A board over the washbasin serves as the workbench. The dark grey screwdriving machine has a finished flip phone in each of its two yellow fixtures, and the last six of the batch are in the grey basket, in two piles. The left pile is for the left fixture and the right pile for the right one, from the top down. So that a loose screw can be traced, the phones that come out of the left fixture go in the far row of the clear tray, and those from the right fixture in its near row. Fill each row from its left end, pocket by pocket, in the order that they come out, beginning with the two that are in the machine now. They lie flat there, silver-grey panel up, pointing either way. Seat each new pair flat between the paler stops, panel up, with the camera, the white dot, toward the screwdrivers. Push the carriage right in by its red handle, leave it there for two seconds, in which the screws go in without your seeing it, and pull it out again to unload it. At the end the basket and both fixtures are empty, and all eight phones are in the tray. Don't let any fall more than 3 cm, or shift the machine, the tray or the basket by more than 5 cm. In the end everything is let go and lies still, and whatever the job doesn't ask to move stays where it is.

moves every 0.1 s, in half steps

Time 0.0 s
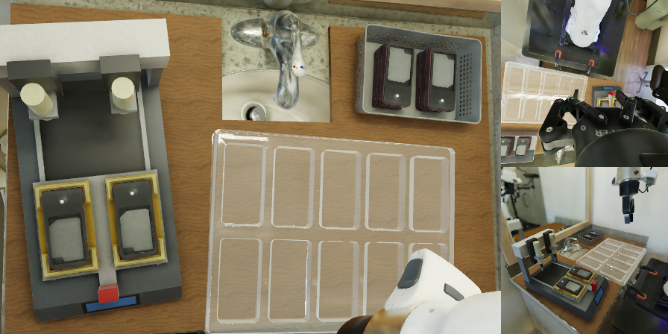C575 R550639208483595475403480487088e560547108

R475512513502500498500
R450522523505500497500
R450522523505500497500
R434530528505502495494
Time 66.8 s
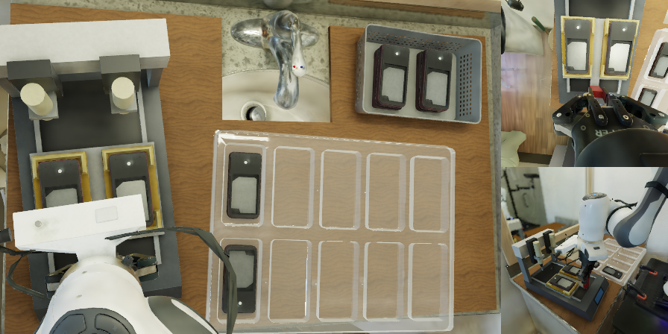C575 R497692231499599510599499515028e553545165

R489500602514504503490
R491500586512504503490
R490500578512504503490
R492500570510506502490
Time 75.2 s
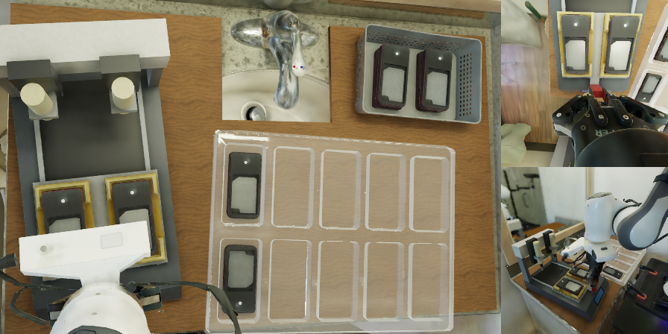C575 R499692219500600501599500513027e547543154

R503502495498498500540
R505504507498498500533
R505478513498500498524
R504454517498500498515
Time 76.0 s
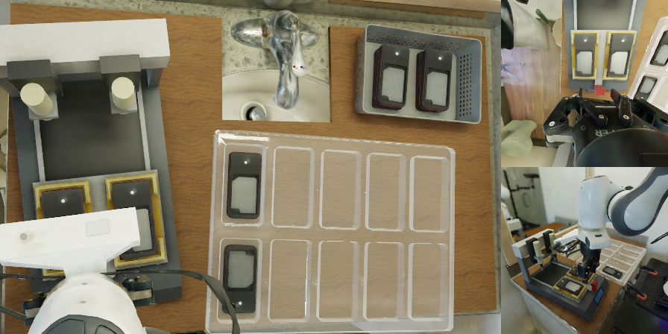C575 R494681223496600500599504513070e552542150

R465506589498498491500
R465520589498498489500
R467542589498500489500
R472558586501500488500
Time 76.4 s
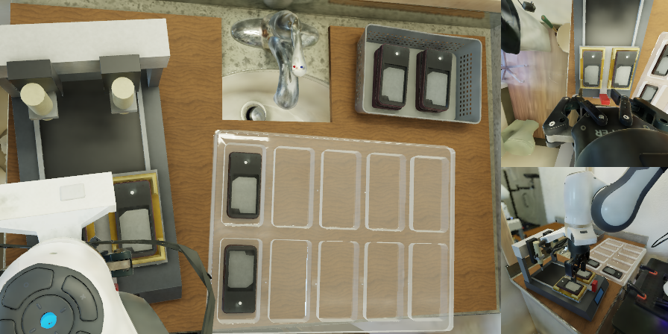C575 R487679231495600500599505513070e546543154

R478562577501500488500e378540548
R488566563500498490500e390540541
R494562552502498490500
R502558546504498491500
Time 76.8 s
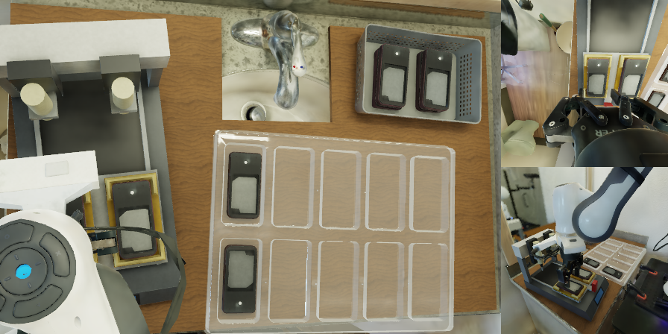C575 R483686236496600498599504513070e534547159

R507550543506500491500
R509540541506500493500
R510534537506500493500
R508532535506498493500
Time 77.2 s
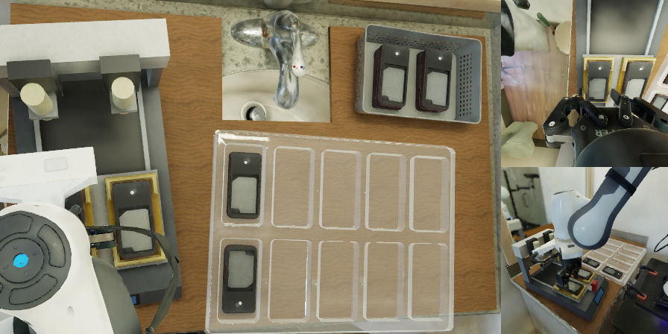C575 R483690238497600498599503513070e529549161

R509534533506498493500
R509536531506498493500
R508536528505498495500
R508530528505498495500
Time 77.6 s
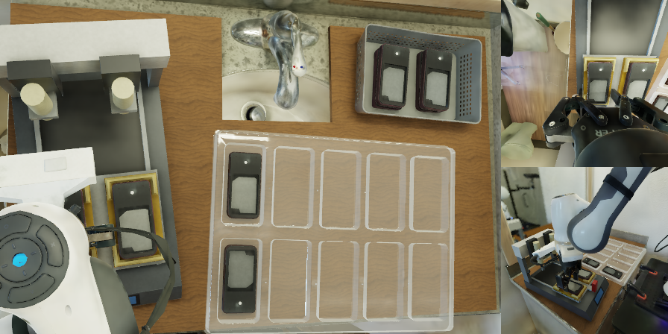C575 R483692238498600498599502513070e528550162

R510526529503498495500
R513520532503500495500
R513518532503500495500
R514518530503500495500
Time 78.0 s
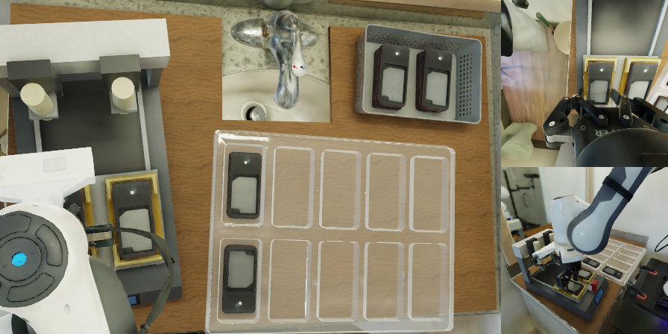C575 R483693238498600498599502513070e527550163

R512518529503500495500
R511518525503498495500
R508514520
R504508511
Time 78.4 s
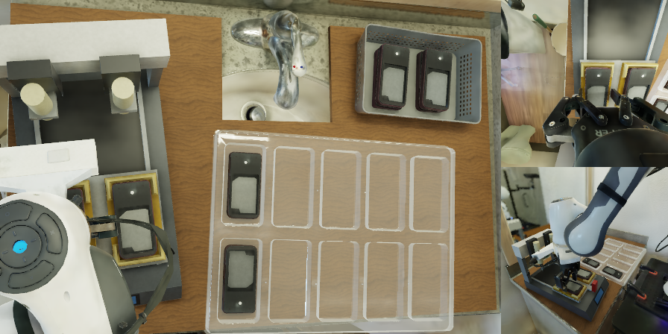C575 R484695241500600499599500512070e525552164

R501502504
hold
R500494498
R500494498
R503494497
R503494497
R503494497
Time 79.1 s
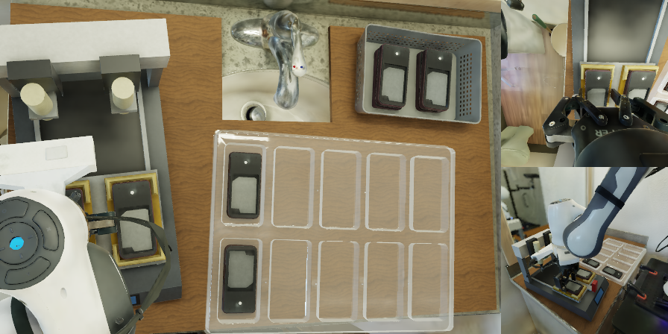C575 R484696242500600500599500513070e524552165

R503494497
R503496497
R503496497
R503498495
R503500495
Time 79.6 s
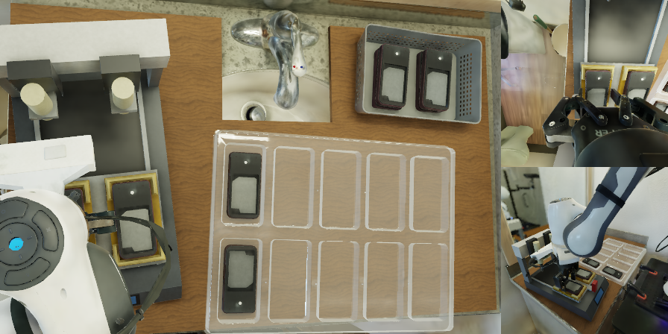C575 R484695242500600500599500514070e524552165

R503500495
R503500495
hold
hold
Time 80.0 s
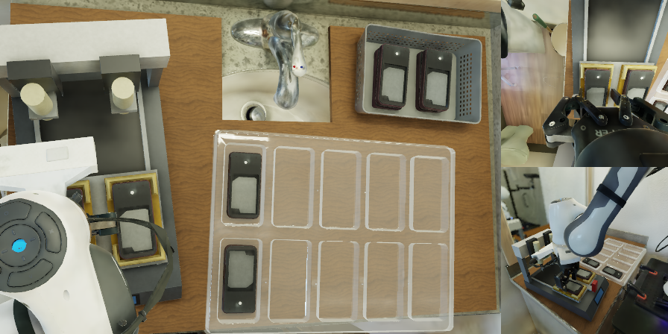C575 R484695242500600500599500514070e525552164

hold
hold
hold
R498502500500502500460
R500502500500502500460
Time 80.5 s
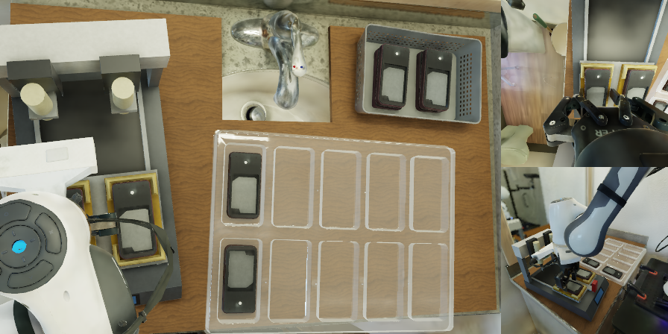C575 R484695242500600500599500514062e525552164

R500502500500502500460
R500502500500502500460
R502480502500508500460
R502458502500512500460
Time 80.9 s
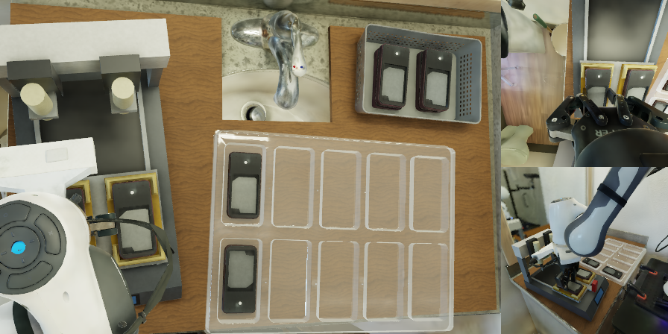C575 R484695242500600500599500514054e526551164

R502440500500526500460
R505428497500540500490
R510426490498550502490
R518430484498554502490
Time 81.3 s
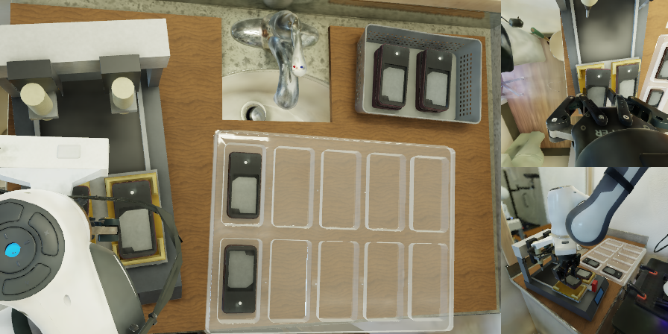C575 R485686243501600501600500496054e531548161

R530440476498556502490
R539448472498556502490
R535462471498546502490
R529474474498536502490
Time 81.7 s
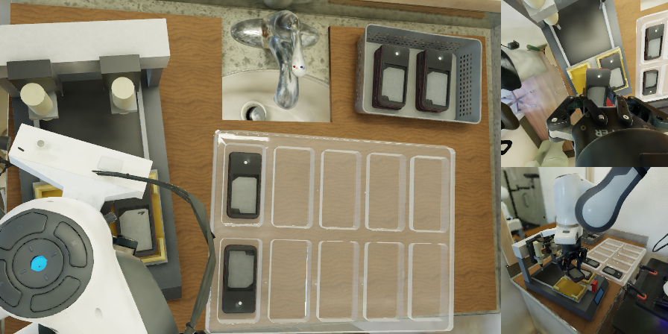C575 R490680241501600501596500473054e539545158

R519482480498528502490
R516486483498524500490
R513488487500522500490
R515486489500520500490
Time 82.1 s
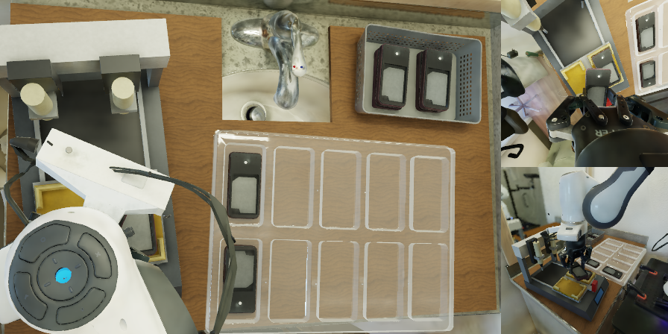C575 R494679238500600500592500461054e544544156

R510488492500516500490
R505488497500512500490
R500490500500508500490
R498492502
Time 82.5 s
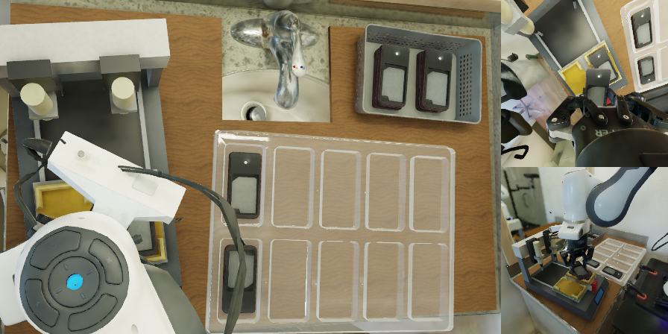C575 R495678237499600500590500457054e546543156

R498492502
R498492502
R498492502
R498494502
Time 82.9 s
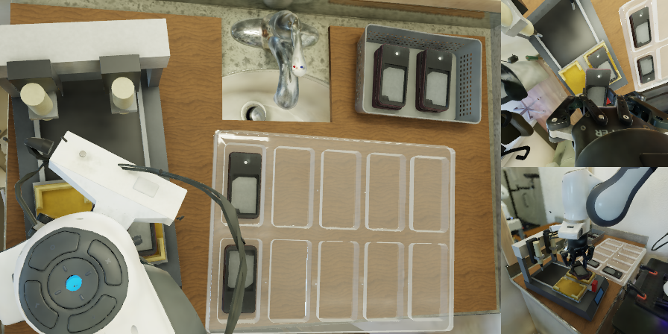C575 R495678237500600500590500456054e547543156

R498496502
R497498503
R497498503
hold
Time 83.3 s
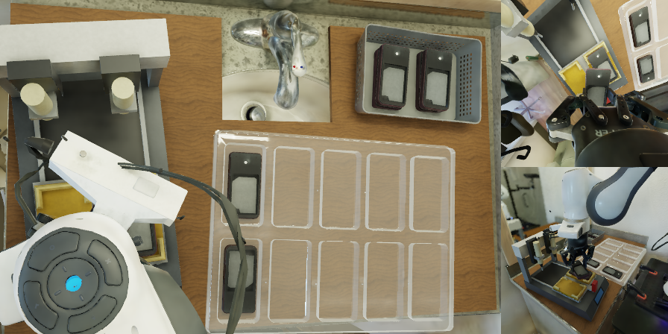C575 R495677237500600500589500455054e547543155

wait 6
R502504502
R503504503e496500501
R505502505500504498490e498500502
R510500510502512500490e500500502
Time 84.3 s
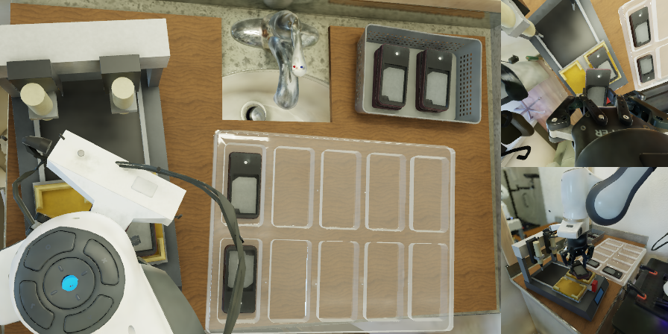C575 R495677237500600500589500455054e547543155

R515498516502518500490e503500503
R521496523502526502490e507500504
R528494529503534503490e511500505
R535492535503540505490e515500506
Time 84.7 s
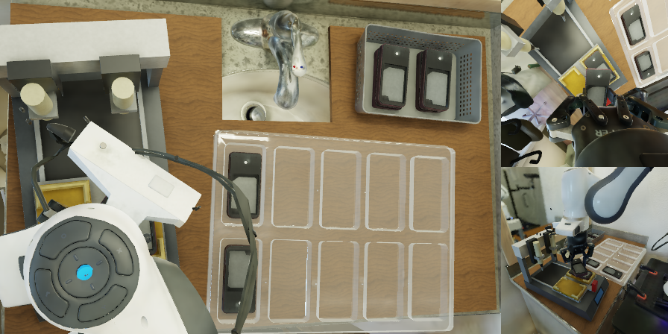C575 R498676240500600500582500443054e548543156

R537492535503546507490e517500506
R537492535503552507490e521500507
R537492535502558509490e525500508
R537492535502562511490e529500509
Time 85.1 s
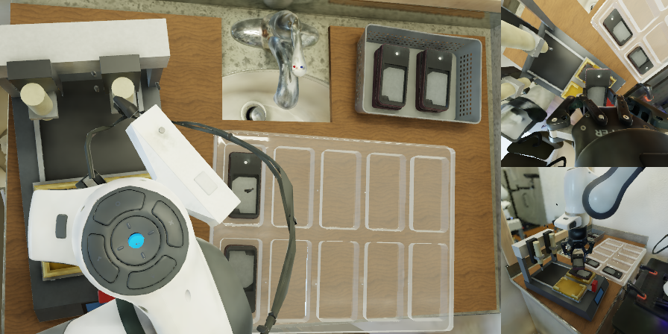C575 R504675245499600501567501425054e549543157

R539496534502566511490e533500510
R542498532501570513490e535500510
R547504529501574513490e538502513
R553508529499576512490e538502515
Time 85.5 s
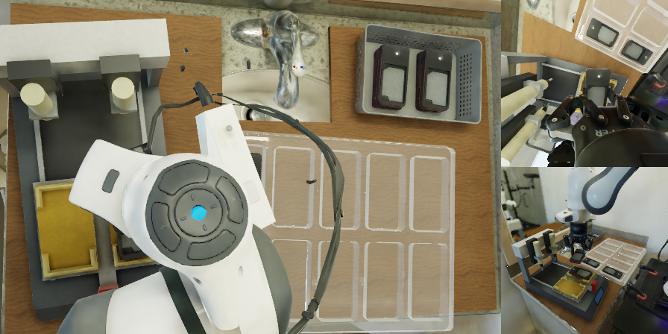C575 R513674252496600502531503405054e552543158

R557514527497580512490e539504519
R562520524497580512490e538506521
R563526522495582511490e535506525
R565530519495582511490e533508526
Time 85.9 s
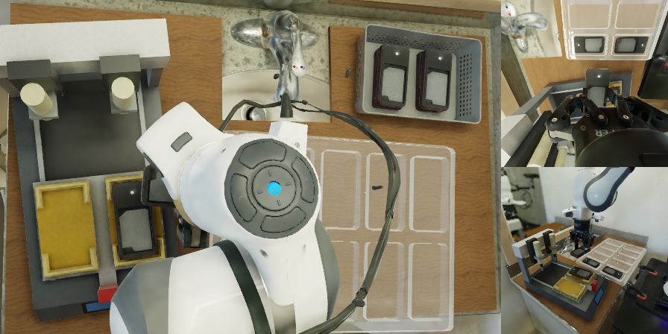C575 R524676256494600503489502401054e556544160

R568536516494584509490e529508527
R571540512492584506490e526510529
R572542508492582506490e522510528
R572544506493580505490e518510529
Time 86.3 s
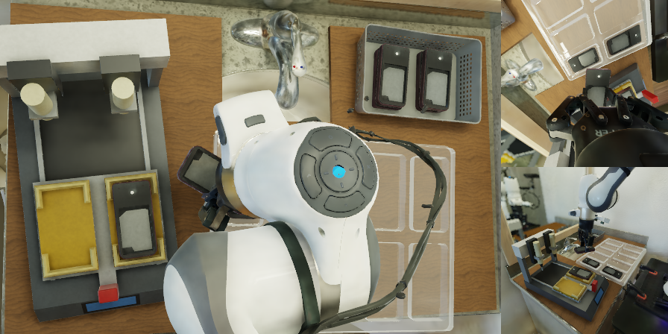C575 R537680259493600502448498414054e560545163

R575546503493580503490e516510528
R576546501492578500490e512510527
R575546497492576500490e510510527
R575544495494572499490e508510527
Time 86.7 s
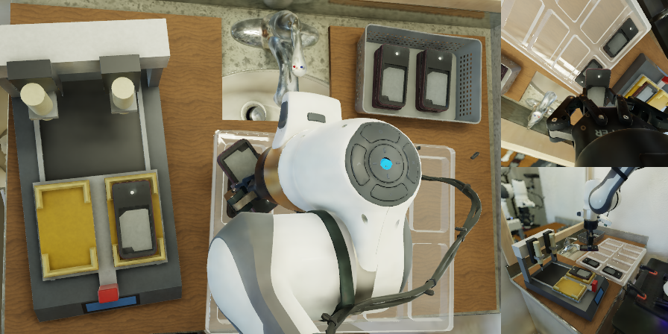C575 R548684260493600501422496438054e561546166

R574544492495570497490e505510524
R570542489495566497490e503510523
R566538488495560495490e501508523
R562536488497556495490e499508520
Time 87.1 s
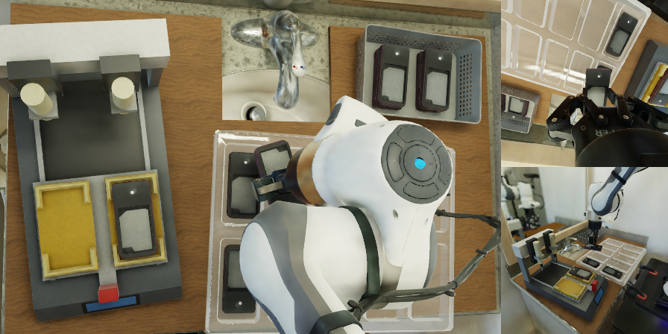C575 R561688260496600500404496472054e562547169

R558532489497550495490e498508518
R552530487497544495490e498506518
R546528486499538496490e496506516
R538526488499530496490e497506514
